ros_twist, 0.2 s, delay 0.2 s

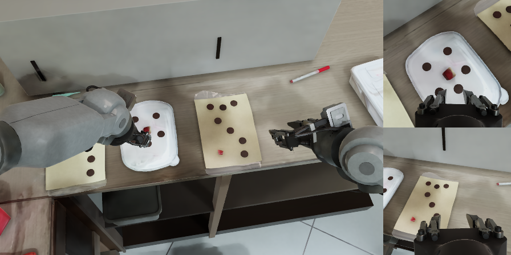R 497 -255 154, 62 16 -77, 26 -97 0, 53. L 579 94 40, 28 -19 -94, -59 -81 -1, 35. Camera 118 27 916, 48 -8 -88, -16 -99 0

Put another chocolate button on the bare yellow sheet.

right_twist: {linear: {x: 0.000, y: 0.000, z: 0.000}, angular: {x: 0.00, y: 0.00, z: 0.00}}
right_gripper: {position: 0.053}
left_twist: {linear: {x: 0.002, y: -0.014, z: -0.004}, angular: {x: 0.00, y: 0.00, z: 0.00}}
left_gripper: {position: 0.036}
